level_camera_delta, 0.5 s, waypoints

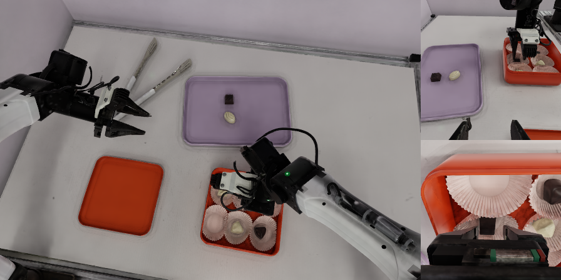R 82 723 135, -28 96 4, -19 -1 -98, 32. L -163 589 273, 91 39 -13, -14 0 -99, 35. Camera 758, -1 93 37, 100 1 0

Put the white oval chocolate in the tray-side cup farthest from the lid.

R507426584509532512499 L500500500500500500499
